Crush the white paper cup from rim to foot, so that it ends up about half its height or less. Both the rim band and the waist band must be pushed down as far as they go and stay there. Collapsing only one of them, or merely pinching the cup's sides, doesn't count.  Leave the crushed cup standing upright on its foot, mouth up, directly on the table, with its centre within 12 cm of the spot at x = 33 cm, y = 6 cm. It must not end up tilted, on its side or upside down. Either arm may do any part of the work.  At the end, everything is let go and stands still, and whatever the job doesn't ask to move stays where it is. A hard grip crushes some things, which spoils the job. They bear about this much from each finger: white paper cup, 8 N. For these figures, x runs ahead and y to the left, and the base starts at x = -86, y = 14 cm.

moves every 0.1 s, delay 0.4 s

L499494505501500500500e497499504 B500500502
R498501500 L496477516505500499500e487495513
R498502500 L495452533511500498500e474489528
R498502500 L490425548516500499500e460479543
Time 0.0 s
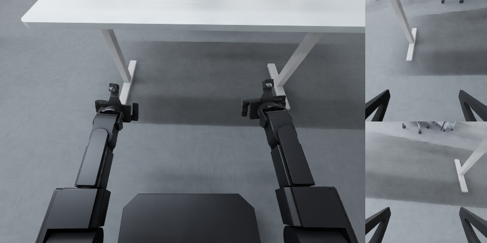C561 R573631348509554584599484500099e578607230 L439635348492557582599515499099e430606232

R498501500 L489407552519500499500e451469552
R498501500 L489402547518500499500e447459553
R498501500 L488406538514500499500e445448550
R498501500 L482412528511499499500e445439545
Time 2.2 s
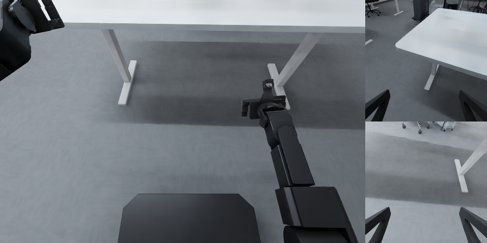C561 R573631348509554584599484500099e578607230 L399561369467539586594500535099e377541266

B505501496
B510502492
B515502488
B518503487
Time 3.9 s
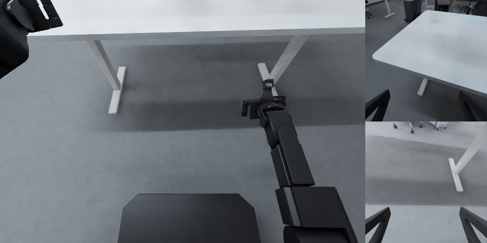C560 R576627345509554584599484500099e581603227 L402556366467539586594500535099e379536263

B519504487
B519505487
B519505487
B519505486
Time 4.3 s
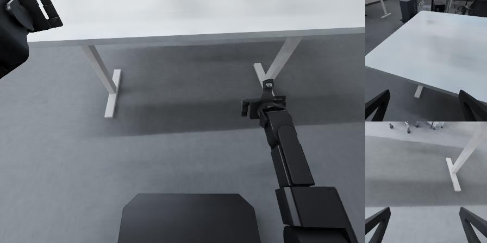C560 R574630350509554584599484500099e580606232 L400559370467539586594500535099e378540268

B519504486
B519504486
B519504486
B520504487
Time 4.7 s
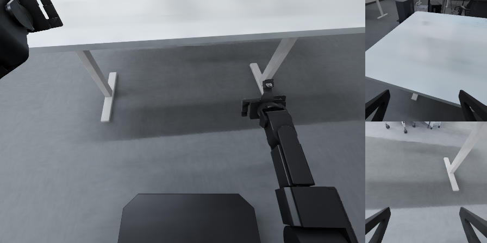C559 R574628353508554584599484501099e580604235 L400557372466539586593500536099e378538269

B520505487
B520505487
B519505486
B519504486
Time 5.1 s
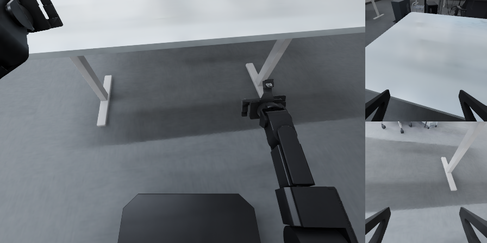C560 R577629353508554584599484501099e583605236 L403558372467539586593500536099e381538269

B519504486
B519504486
B519504487
B520504487
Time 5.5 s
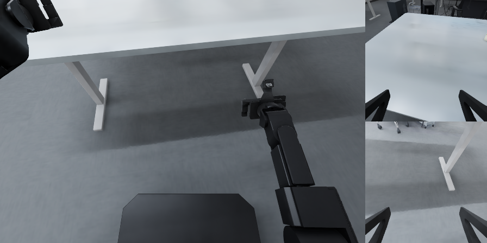C560 R571628352508554584599484501099e578604234 L397557370466539586593500536099e376537268

B520504486
B520504486
B520504486
B519503486
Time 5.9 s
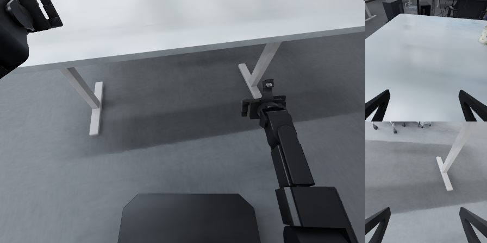C560 R573630351508554584599484500099e579606234 L399559370467539586593500536099e377539268

B519503487
B519503487
B519503487
B520503486
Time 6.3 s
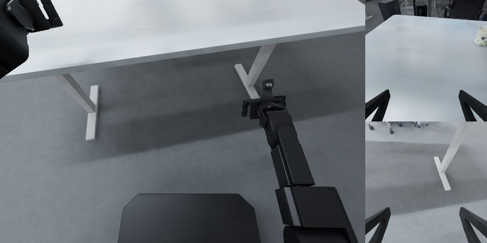C561 R571630349508554584599484501099e578606231 L397559367466539586593500536099e375540264

B520503486
B520503486
B520503486
B520503487
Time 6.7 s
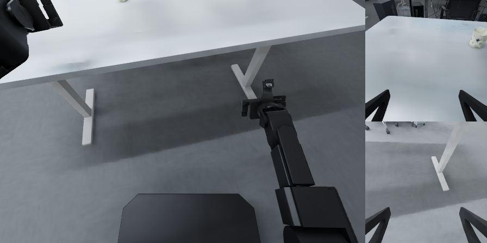C560 R574631351509554584599484500099e580607233 L400560371467539586593500536099e378540268

B520503487
B520503487
B520502486
B520502486
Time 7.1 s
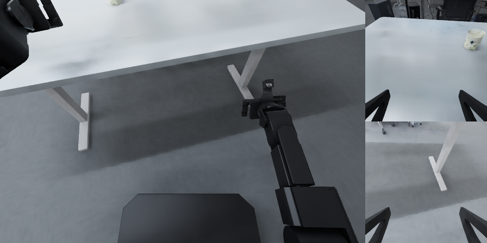C560 R577630349508554584599484500099e583606231 L403559368467539586593500536099e381539266

B519502486
B519503486
B519503486
B520503487
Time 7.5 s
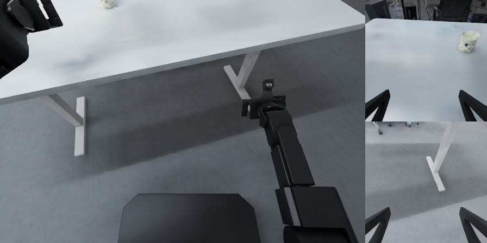C560 R575631349509554584599484499099e579607231 L401560370468539586594500535099e377541268

B520503487
B520503487
B520503486
B520503486
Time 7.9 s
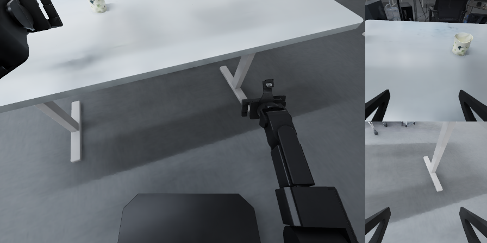C560 R574629349509554584599484500099e580605232 L401558370467539586594500535099e378539267

B520503486
B520503486
B520503487
B520503487
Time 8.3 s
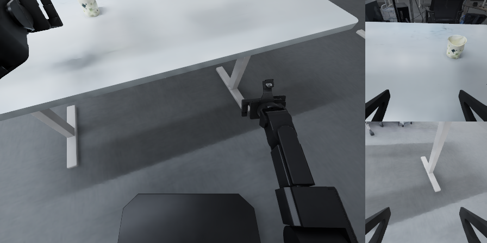C560 R577632352508554584599484501099e583608234 L403561371467539586593500536099e381542268

B520503487
B519503486
B519503486
B519503486
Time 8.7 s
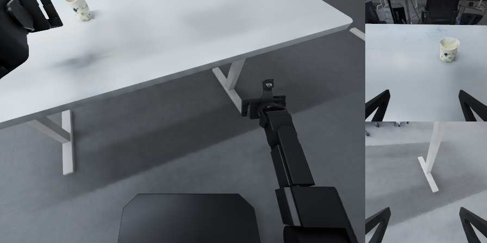C561 R573629349508554584599484501099e580605232 L399558368467539586593500536099e378539265

B520503486
B520502486
B520502486
B520503487
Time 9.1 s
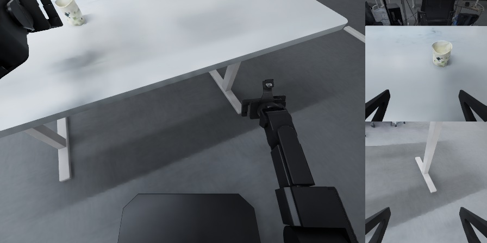C560 R575629349509554584599484500099e580605232 L401558370467539586594500535099e378539267

B515502491
B510501495
B505501498
hold
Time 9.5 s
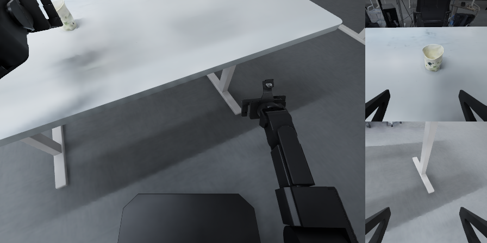C560 R572627351510554584599484498099e575603233 L398556374469539587594500534099e374537271

hold
hold
L498506509
L496510517
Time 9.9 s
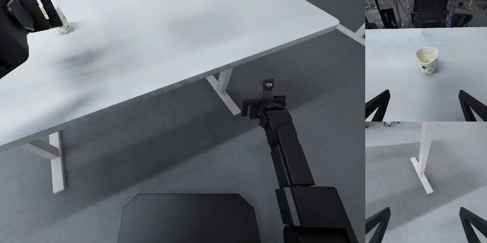C560 R572632350508554584599484501099e579608232 L398561368466539586593500536099e376542265

L492518526
L490519530
L489514524
L487512524
L487513529
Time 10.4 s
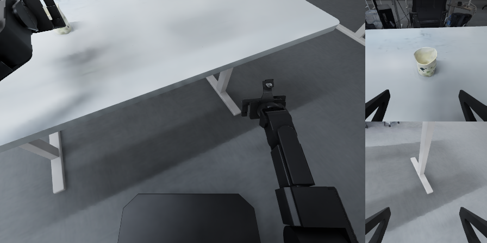C560 R572632349508554584599484501099e579608232 L398565373468539586594501534099e378543267

L487513524
L487513525
L485512529
L486510524501497499500
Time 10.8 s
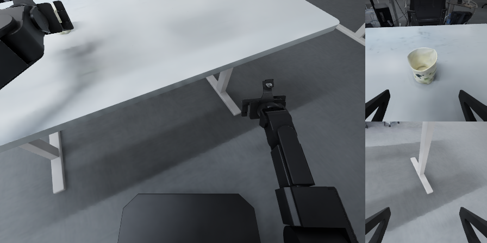C560 R572632349508554584599484501099e579608232 L395571383468539586594501534099e383546273

L487510520500497499495
L487508521500498499495
L489503516501498499495
L492502511501498499495
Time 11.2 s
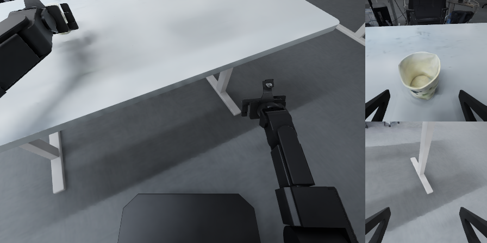C560 R572632349508554584599484501099e579608232 L392577393468539586594501535099e388548279

L492502511500499500495
L495500509500499500495
L498496505501499500495
L500498502501499500495
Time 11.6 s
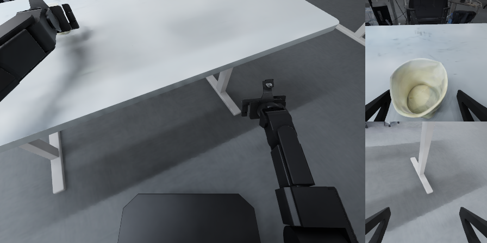C560 R572632349508554584599484501099e579608232 L389580398467539586594501535091e392548283

L500499502501499500495
L501499502500500500495
L501499502500500499495
L500498502501500500495
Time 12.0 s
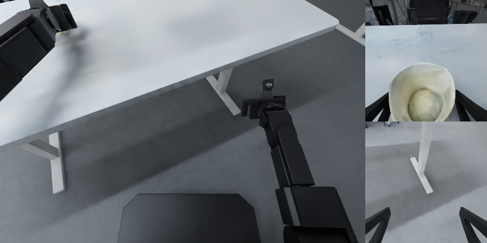C560 R572632349508554584599484501099e579608232 L387580400467539586593500536084e393548285

L500498502501500500495
L501499501500500500495
L500499500500500500495
L500499500500500500495
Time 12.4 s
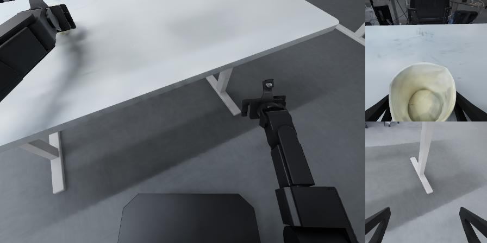C560 R572632349508554584599484501099e579608232 L387580400466539586593500536076e393548285

L500499500500500500495
L500500500500500500495
L500500500500500500495
L500500500500500500495
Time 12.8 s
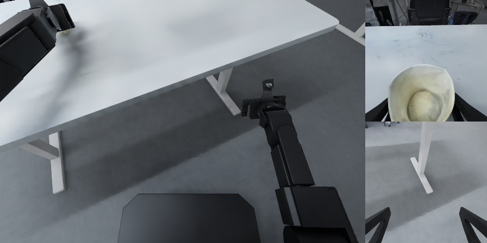C560 R572632349508554584599484501099e579608232 L387580400467539586593500536068e393548285

L500500500500500500495
L500500500500500500495
L500500500500500500495
L500500500500500500495
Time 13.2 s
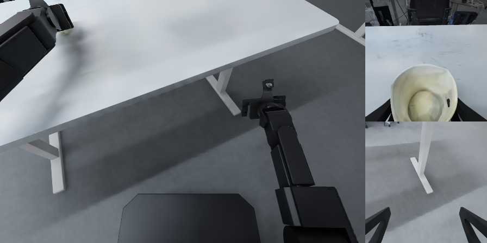C560 R572632349508554584599484501099e579608232 L387580400467539586593500536062e393548285

L500496500500500500509
L500491500
L499484500
L500479500
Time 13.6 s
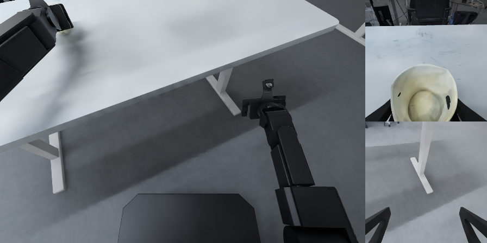C560 R572632349508554584599484501099e579608232 L387580400467539586593500536061e393547285

L497485499
L494493498
L496501497
L496502497
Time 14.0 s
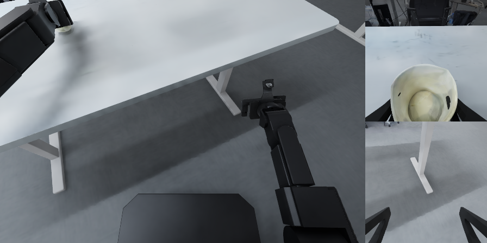C560 R572632349508553584599484501099e579608232 L389576401468540586593499536061e393546286

L497502498
L498503499
L499503499
L499502499
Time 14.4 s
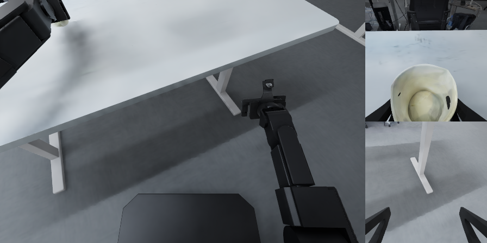C560 R572632349508553584599484501099e579608232 L388573401467539586593499536061e392545285

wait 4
L510500500500501500500
L519499500500502500500
L533499501500504500500
L542501501500505499500
L539503502500505499500
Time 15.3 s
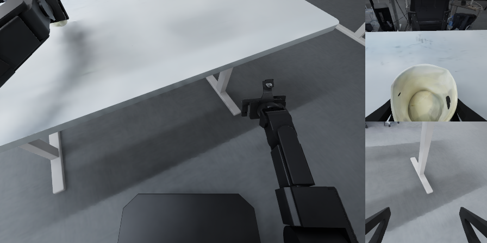C560 R572632349508553584599484501099e579608232 L388573400466539586593500537061e392545285

L543506502500506499500
L543508501499505499500
L537508500499505499500
L541508501499505499500
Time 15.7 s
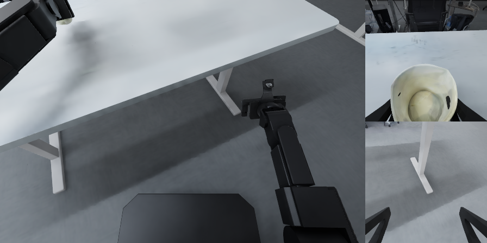C560 R572632349508553584599484501099e579608232 L398571400469538587594500534061e393545286

L541510500499504499500
L538510501499505499500
L537514500499505499500
L531517499500503499500
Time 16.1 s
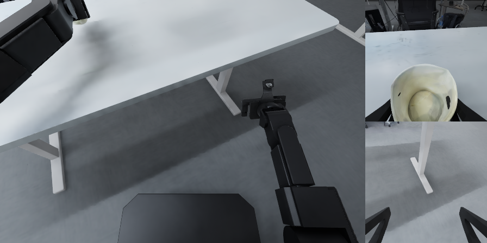C560 R572632349508553584599484501099e579608232 L409571400472538588595501530061e396547288

L526521500
L521523500499503499500
L511517500
L504513499
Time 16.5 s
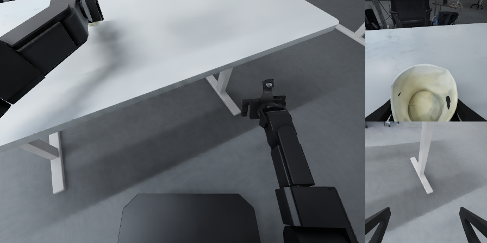C560 R572632349508553584599484501099e579608232 L419574401476538589596500526061e400549290

L503510500
L504508500
L504508500498500499524
L505508500499500499524
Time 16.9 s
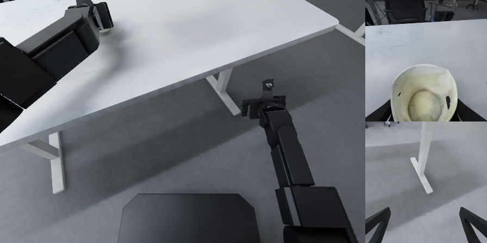C560 R572632349508553584599484501099e579608232 L424578400478537590597500524061e402552291

L504507500499500499514
L504506500
L501503500
hold
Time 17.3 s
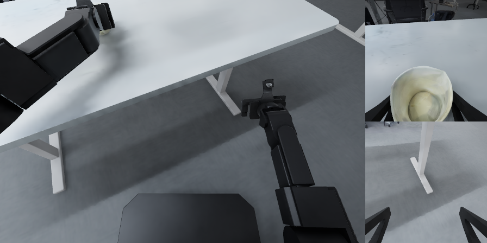C560 R572632349508553584599484501099e579608232 L424579400478538590597500524083e402552291

hold
L501491501
L500481502
L499463507
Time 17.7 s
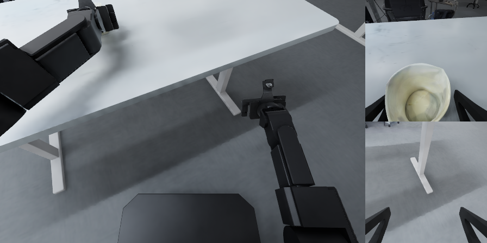C560 R572632349508553584599484501099e579608232 L425580400478538590597500524085e403552291

L498447512503501501500
L498455510505500501500
L495476504504500502500
L495494500
L495496499
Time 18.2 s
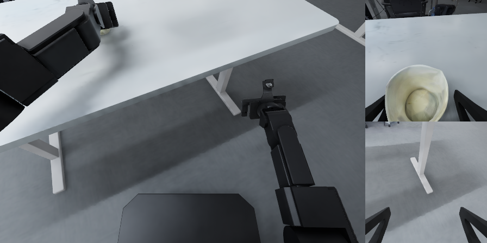C560 R572632349508553584599484501099e579608232 L426574402479542588597499524085e403550292

L495496499
L495495499
L496496500
L499496500
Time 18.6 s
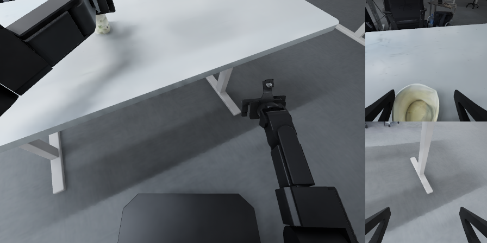C560 R572632349508553584599484501099e579608232 L426569403479540589597499524085e403546294

L500498500
L501498500
L499498501
hold
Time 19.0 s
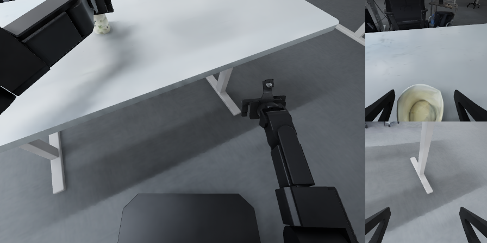C560 R572632349508553584599484501099e579608232 L424568403478539589597500524085e402546293

hold
hold
hold
hold
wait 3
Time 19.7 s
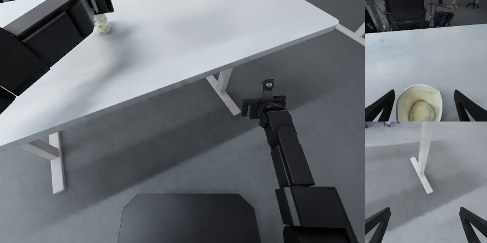C560 R572632349508553584599484501099e579608232 L425568403478539589597500524085e402546293

L497501505500500499460
L495500510500500499460
L491502512500498499460
L495504511500499499478
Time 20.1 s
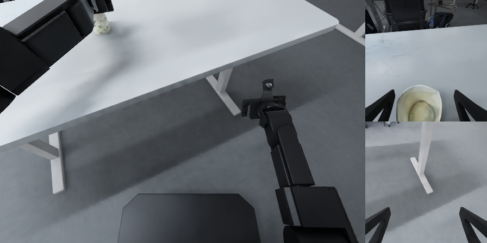C560 R572632349508553584599484501099e579608232 L425568403478539590597500524085e402546294

L502507508499500498494
L503508506
L503509504
L504512502
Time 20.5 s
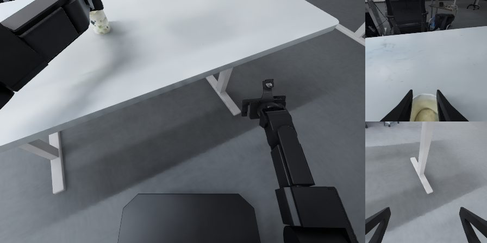C560 R572632349508553584599484501099e579608232 L421567406478538590597502524031e402545294

L506518501
L506523500498500497500
L506530498497500497500
L505533497497500498500
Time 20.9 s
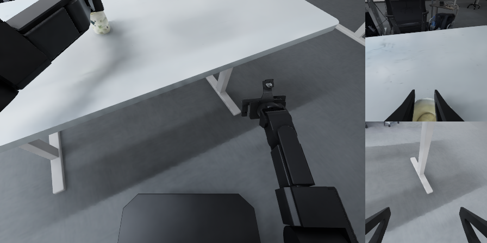C560 R572632349508553584599484501099e579608232 L420569408477537590597502524028e404545295

L505536496496500498500
L505541494495499498500
L505540494494499498500
L505538494494500498500
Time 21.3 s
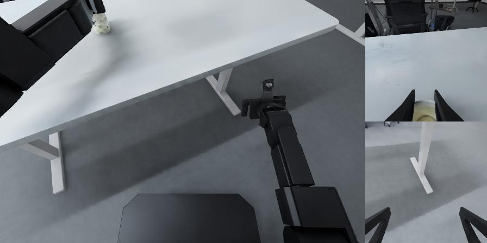C560 R572632349508553584599484501099e579608232 L421570409478535591597500524028e405547295

L505536494495500498500
L505537493495500498500
L505537493494500498500
L505537493494500498500
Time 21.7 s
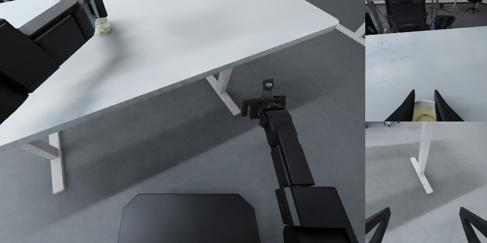C560 R572632349508553584599484501099e579608232 L420574409478535591597500524028e406548295

L505537493495500498500
L505537493495500498500
L505534493494499498500
L505531493495499498500
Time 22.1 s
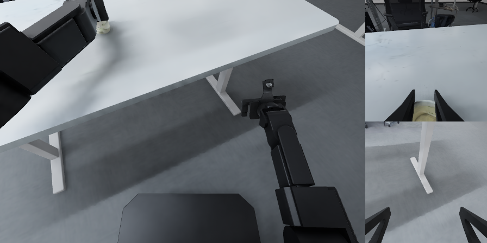C560 R572632349508553584599484501099e579608232 L421577409478536591597500524028e406549295

L506529493495500498500
L506529493495500498500
L506528493495500498500
L506528493495500498500
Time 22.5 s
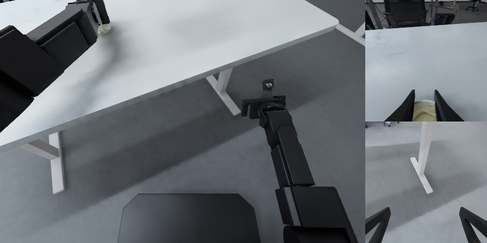C560 R572632349508553584599484501099e579608232 L420579409478536591597500524028e407550295

L506524494496500499500
L505523494496500499500
L506523494496501499500
L506505494496501499500
L505487494496500499500
